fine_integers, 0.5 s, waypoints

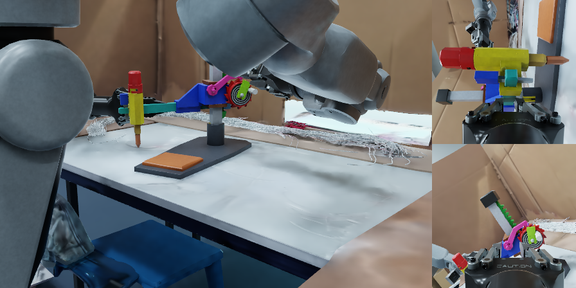R 466 -79 182, 29 95 -7, 79 -28 -54, 33. L 417 139 101, 55 -83 1, 4 2 -100, 20. Camera -270 -672 272, 71 66 -24, 68 -73 1
46584,-7894,18211,-16265,-5940,-9814,3322,41737,13852,10108,-5240,18803,-18701,1984

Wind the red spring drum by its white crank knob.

50683,-8522,15022,-16250,-2953,-10073,3374,41742,13847,10119,-5248,18821,-18690,0
